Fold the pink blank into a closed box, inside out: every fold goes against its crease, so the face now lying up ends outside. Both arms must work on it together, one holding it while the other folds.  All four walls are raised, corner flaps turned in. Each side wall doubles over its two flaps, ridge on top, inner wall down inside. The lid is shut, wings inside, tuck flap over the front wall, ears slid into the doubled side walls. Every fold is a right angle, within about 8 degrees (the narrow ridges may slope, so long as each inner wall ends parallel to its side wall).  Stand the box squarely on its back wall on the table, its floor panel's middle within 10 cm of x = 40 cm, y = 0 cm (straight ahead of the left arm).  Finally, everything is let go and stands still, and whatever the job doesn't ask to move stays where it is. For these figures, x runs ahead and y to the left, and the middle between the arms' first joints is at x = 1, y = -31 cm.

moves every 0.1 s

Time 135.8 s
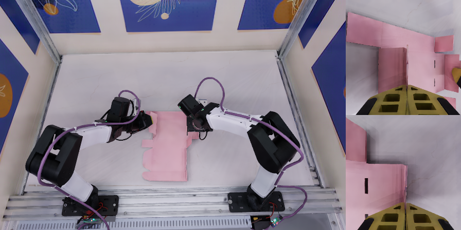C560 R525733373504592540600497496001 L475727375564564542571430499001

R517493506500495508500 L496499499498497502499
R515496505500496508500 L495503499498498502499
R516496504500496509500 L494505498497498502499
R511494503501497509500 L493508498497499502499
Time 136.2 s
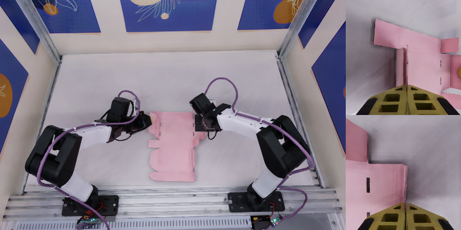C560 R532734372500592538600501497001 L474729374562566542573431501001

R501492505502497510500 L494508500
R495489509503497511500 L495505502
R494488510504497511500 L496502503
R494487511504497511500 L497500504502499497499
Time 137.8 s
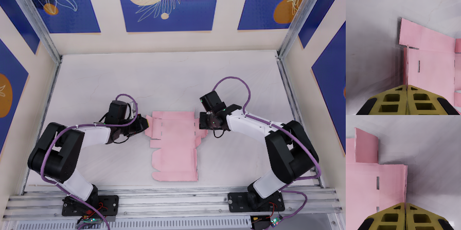C560 R532731374487591540599514500001 L470734375560568543574433502001

L504495500
L503496500
L502497500
L501497500
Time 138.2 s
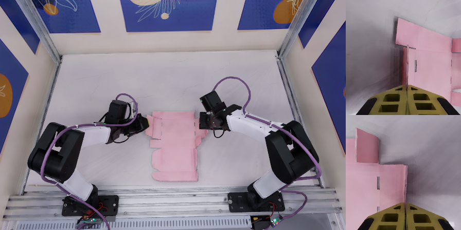C560 R532731374487590541599514500001 L471733375561567542573432502001

L501498500
hold
hold
hold
R496487499499500503500
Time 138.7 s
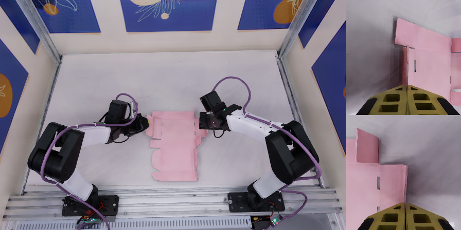C560 R532731374487590541599514500001 L471733375561567542573432502001

R492472499498500507500 L500499500500500502499
R489461499497500510500
R484453499496500514500 L499501501500500504499
R483454495495500516500 L497504499499499505499
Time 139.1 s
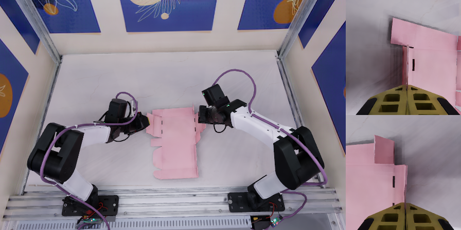C560 R528719376477587543597525502001 L471731376562566544573431501001

R485464492493501514500 L496507497498499506499
R482466491492501517500 L496508496498499508499
R479466492492501520500 L496509496498500509499
R473464492493501521500 L495508497499500509499
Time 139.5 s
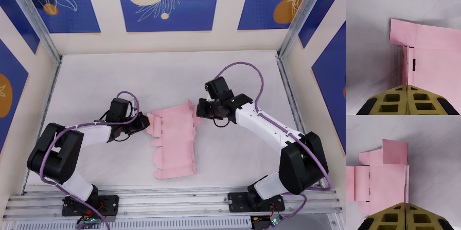C560 R522709376463583542592540503001 L471731376560568543575433502001

R467463492493501521500 L495508497499500509499
R468467493494501518500 L495508497500500509499
R464470494494502513500 L495508498500500507499
R460471494494502509500 L495508498500500506499
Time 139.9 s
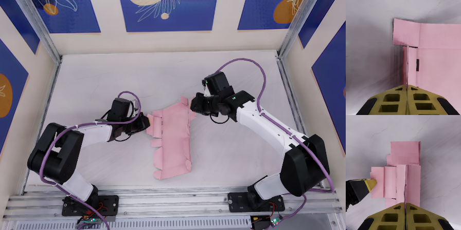C560 R514699376450576542584554503001 L471732375557570542577436502001

R457472495495502506500 L494508499501500505499
R456482496494502502500 L495509499500500505499
R457494497492503499500 L495509498500500505499
R460500497492503497500 L495510498500500504499
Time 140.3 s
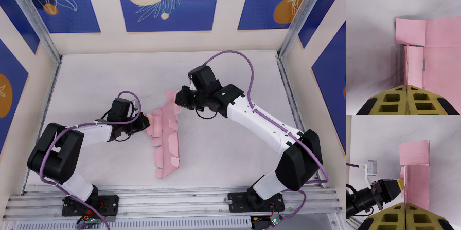C560 R499689375445572542581559506001 L471732376556571543578437503001

R460504497492504498500 L495510498500500504499
R461508497492504498500 L496510497500501504499
R462511498492504498500 L496510497500501504499
R472513498492505498500 L496510497500501504499
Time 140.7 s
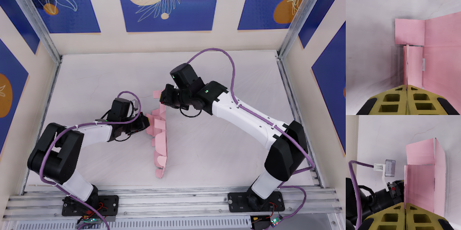C560 R486687375443571541580560506001 L471732376556571543577437503001

R477515498493505498500 L496510497500501504499
R480516498493505499500 L496510497500501504499
R478516498493504499500 L496510498500501504499
R478516499493504500500 L496510498500501504499
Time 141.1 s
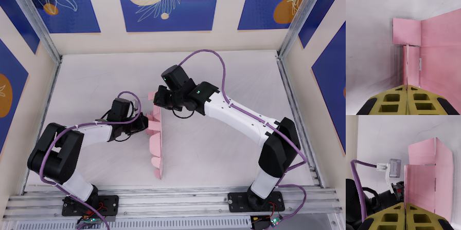C560 R481689375444572541581559505001 L470733376555571543578438503001

R480514500493504501500 L496509498500501503499
R482513499493504501500 L497508498
R483512500494504501500 L498505499
R483512501494504501500
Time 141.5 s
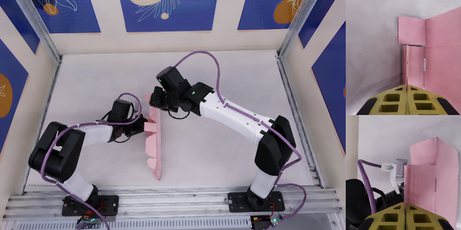C560 R478690375444572540580560504001 L469735375554573542580440504001

R483512501495504501500
R483512501495504501500 L501498501
R486511501495504500500 L501498501
R489511501494504500500 L501498501
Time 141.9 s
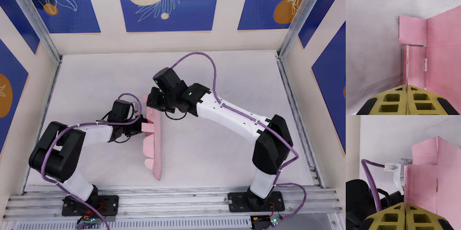C560 R475690374443572540579561504001 L469736375553574542580440503001

R491510501495504500500 L501498502
R493510501495504500500 L502498501
R493510501495503500500 L502498501
R493511501495503500500 L502498501
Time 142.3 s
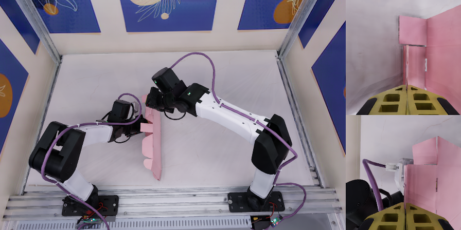C560 R474690374443572540579561504001 L469736374553574542580440503001

R495510501495503499500 L501497502
R498509502496503499500 L501497502
R501505501497503499500 L501498502
R504503501497503499500 L502498501
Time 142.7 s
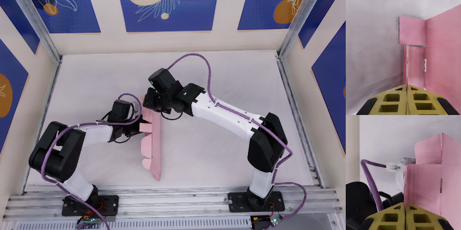C560 R472692375443572539579561502001 L469736374554574542580440503001

R504503500498502499500 L502498502
R504503500 L501498502
R504505498 L500498502
R504505498
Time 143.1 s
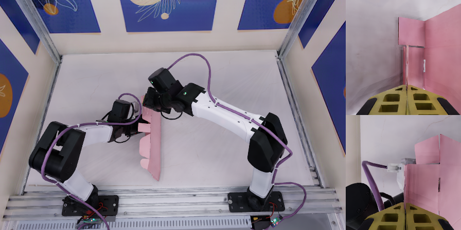C560 R472692375443572539579562501001 L470735375554573542580440502001

R503505498
R503505498
R503504498
R502504498
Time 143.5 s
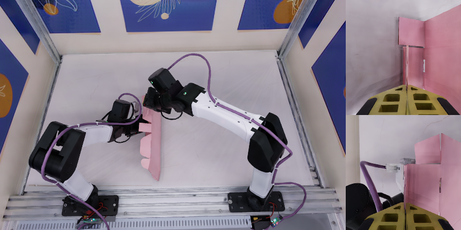C560 R472692375444573539579561500001 L470735375554573542580440502001

R501503498
R501503498
R501503498
R501502498
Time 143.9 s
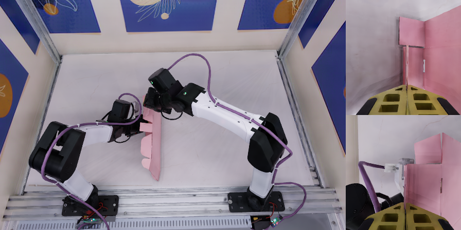C560 R473692375444573539579561500001 L470735375554573542580440502001

R501502498
R501502499
R500502499
R500502499
R515499499
R530496499
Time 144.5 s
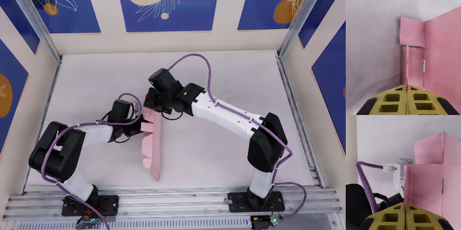C560 R474694375446574539580559499001 L470735375554573542580440502001

R543492499 L500499501500499499499
R533481497
R531476496502498503500
R532480495503497503500 L500499500500499498499
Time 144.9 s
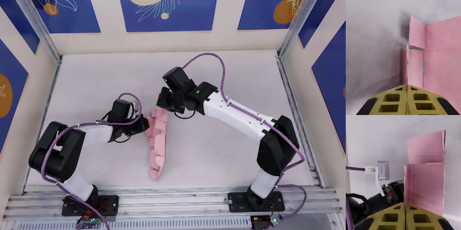C560 R486694376448576539582557496001 L470735375555572542579439501001

R542487495502497501500
R533488495502497501500
R531491495503496501500 L500500498499500498499
R531495495503496501500 L499501497
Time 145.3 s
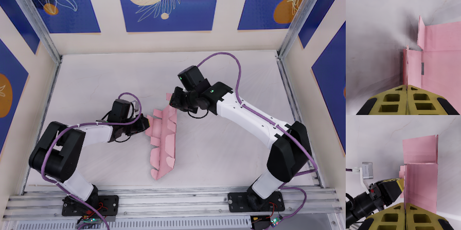C560 R498695376451578538583555494001 L470734375555571543579438501001

R539500495503495500500 L499501497499500498499
R526494496504495502500 L499501498
R524497497505495500500 L499500499500500498499
R525502498505495498500
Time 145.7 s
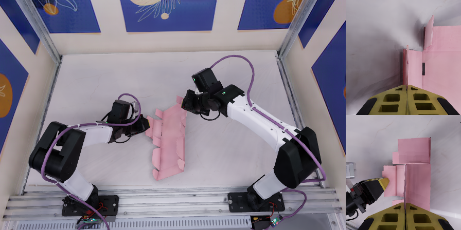C560 R509699375454581537585552494001 L470735375556571542578437502001

R533509499505495496500 L499498500500500498499
R523503499505495498500
R520506499506495496500 L500498500
R519511500506495494500 L501498500501501498499
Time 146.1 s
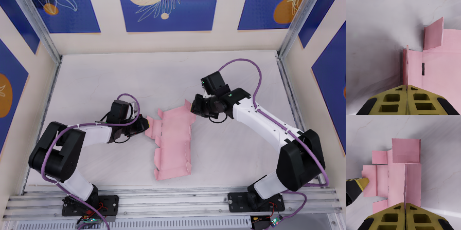C560 R518706374459584535588546493001 L470735374558570542577436503001

R524519501506496490500 L501497500
R518511503507496493500 L500497501
R513510506509496491500 L500496502501500498499
R509512508509495490500 L500496502
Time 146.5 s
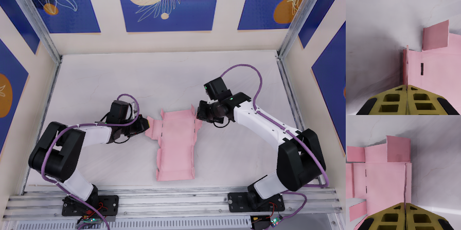C560 R524714372467588533593537493001 L471734374559569542575434502001

R509515508509495489500 L500496502501499498499
R508515509508496489500 L499498500
R503510510508496492500
R499508509507495492500 L499498499
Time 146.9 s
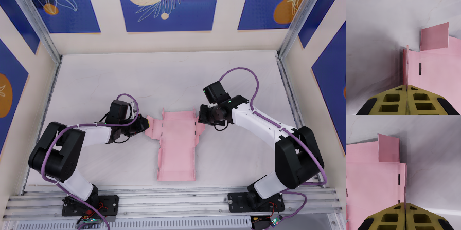C560 R528720372475591533596528494001 L471734375560568543575434501001

R497507509508495492500 L500497499499500498499
R497507509507496491500 L500497499
R497506509507496492500
R496505509507496492500 L501500498
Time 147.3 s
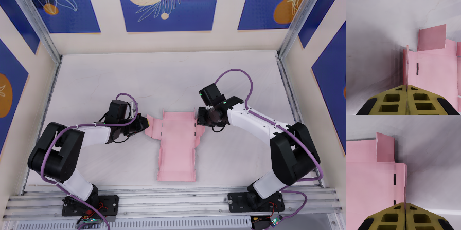C560 R528724372481593533597522494001 L470733375560567543574433501001

R496504509507496493500 L501500498
R496504509507496493500 L502500498
R495501510507496495500 L502500498
R495498510507496497500
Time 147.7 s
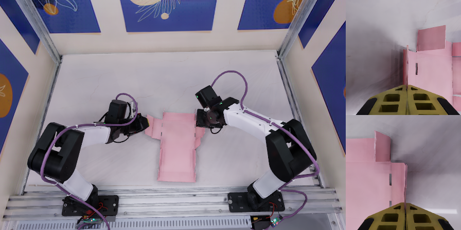C560 R529727372488594533599515495001 L470733375561567543574432501001

R494496510507496498500
R494495510507496499500
R494495510507496499500
R494495510507496499500
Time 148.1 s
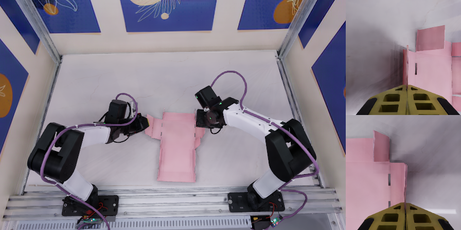C560 R529727372488594533599514495001 L470732375561567543574432501001

R494495510507496499500
R494495509507496500500
R495495508506496500500
R497496507504497500500
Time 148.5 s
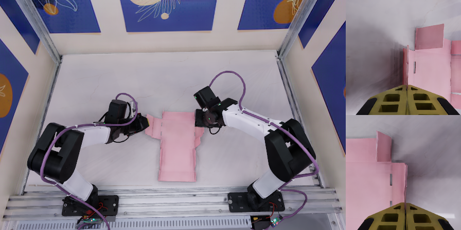C560 R528727373488592536599514498001 L470732375561567543573432501001

R498496505503498500500
R499497503
R500498502
R500498501
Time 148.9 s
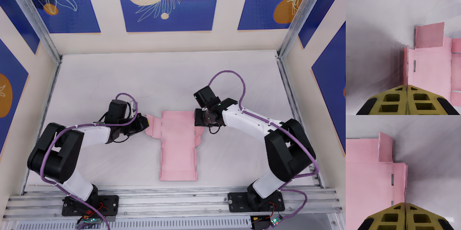C560 R527726374488592538599513500001 L470732375561567543573432501001

hold
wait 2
R500499500500501501524
R500499499500501500524
R501499499499501501516
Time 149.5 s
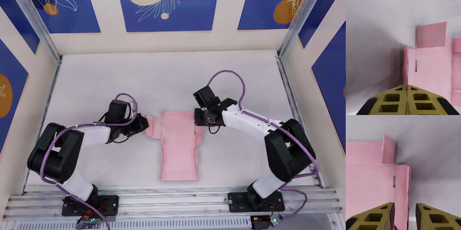C560 R527726375487591539599513501023 L470733375560568542573432504001

R502500498
R503500498 L500499502
R502500498 L500499502
R503483495493501500500 L500499502
R503467493487500500500 L501499502
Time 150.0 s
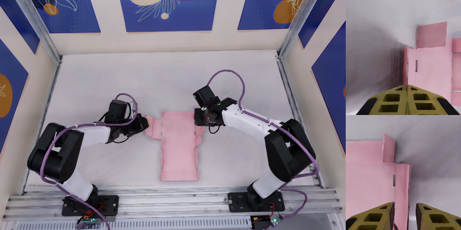C560 R526724375487592538599513502023 L470733375560568542573432504001

R497466507483499500500 L501499501
R495479519480499499500
R498505515477498496500
R499521511474497495500
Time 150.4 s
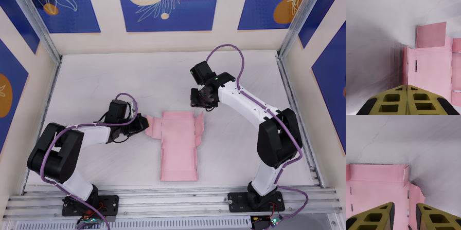C560 R522713387486594530599514499023 L470733375560568542574432503001

R498520509475496496500
R496514513478496498500
R500511504483497499500
R503514497483498498500
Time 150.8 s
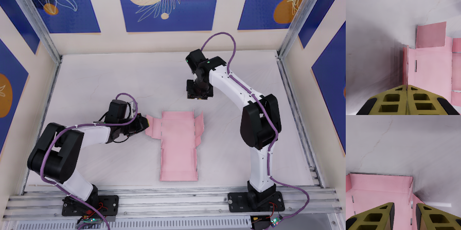C560 R520715395487597519599513500023 L470733375560568542574432503001

R504516494483498498500
R501518499484498498500
R502519498485498498500
R504517494486499498500
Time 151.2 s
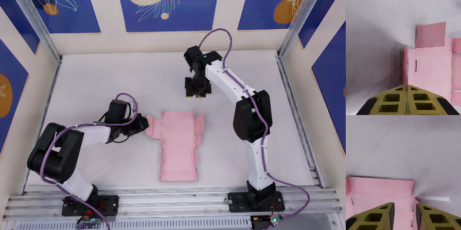C560 R518717399488599512599512500023 L470733375561567542574432502001

R504515493487499499500
R504514493487499499500
R504514495488499499500
R504515495488499499500
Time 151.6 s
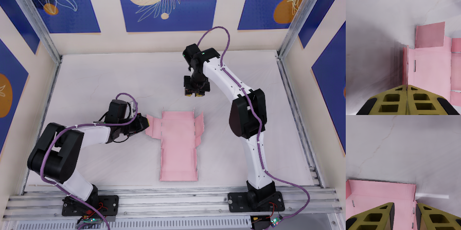C560 R517719401488599509599512501023 L471732375561567542573432502001

R505515492488499499500
R506513489489500499500
R507512487489500499500
R506511487490500499500
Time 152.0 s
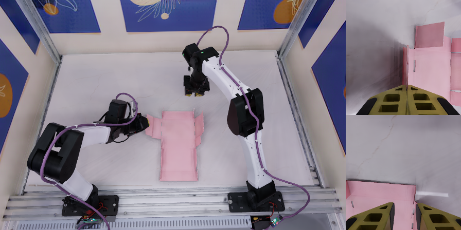C560 R517719401488599506599512501023 L471732375561567542573432502001

R506510488491500499500
R506511490491500500500
R505510491492500499500
R503507493494500500500
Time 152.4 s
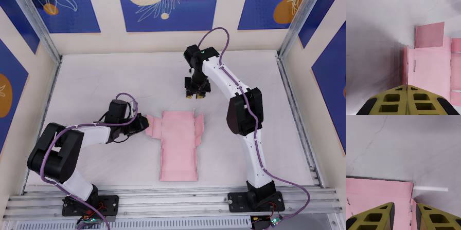C560 R519722400489599500599511500023 L471732375561567542573432502001

R501502495497500500500
R500499497
R500498499
hold
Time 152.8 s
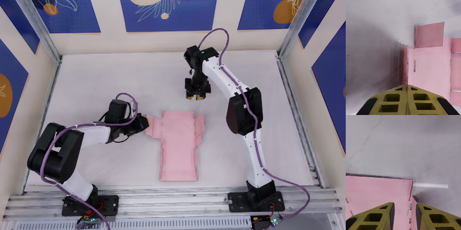C560 R519722399489599498599511500023 L471732375561567542573432502001

hold
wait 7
R501508500501500500476
R501518499501500500476
R502526500501500500492
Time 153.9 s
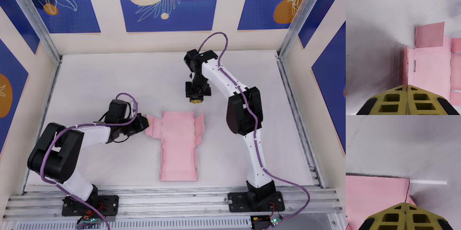C560 R520728396491599493600509499000 L471732375561567542573432502001

R499524506505500502500
R497510512507500503500
R496500514508500503500
R495488507509500504500
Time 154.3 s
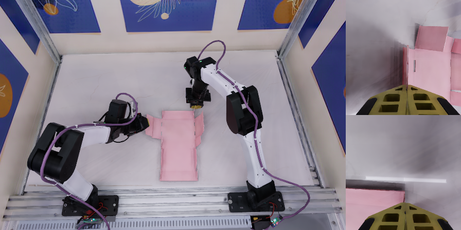C560 R521734395491599492600509499000 L471732375561567542573432502001

R496484497508500503500
R496480487507500503500
R494476486507500503500
R492479484507500503500
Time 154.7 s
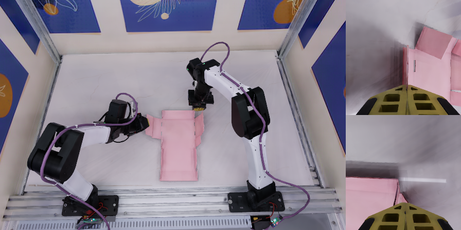C560 R523731389491599493600509500000 L471732375561567542573432502001

R490484481506501502500
R490490488505501502500
R491493495504501502500
R487498513503501501500 L499500502
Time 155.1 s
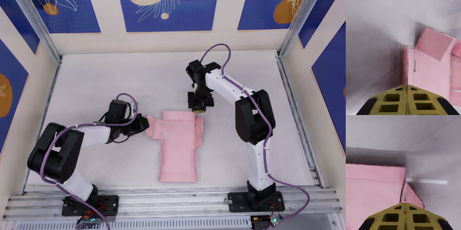C560 R522728386489599496599511500000 L471732374562567541573432501001

R481500526503501501500 L499500502
R481500526
R483511524
R487519515497501498500
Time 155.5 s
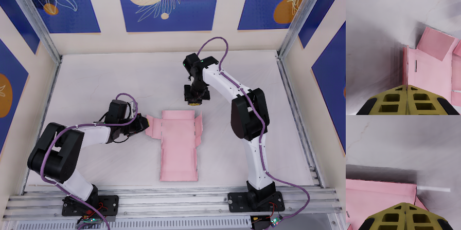C560 R517727395487599501599513501000 L470733375561567542574432502001

R487520517497501498500
R490522510497501498500
R494522503497501498500
R496521498497501498500
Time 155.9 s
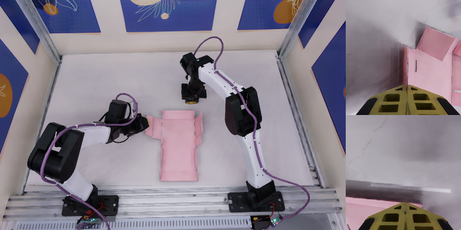C560 R515731399487599500599513501000 L470733375561567542574432502001

R496521498
R496522499
R496525499
R495526500
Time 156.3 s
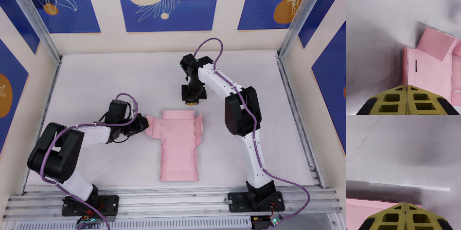C560 R516732398488599498599512501000 L470733375561567542574432502001

R495527501
R494524502
R494520503
R494517503
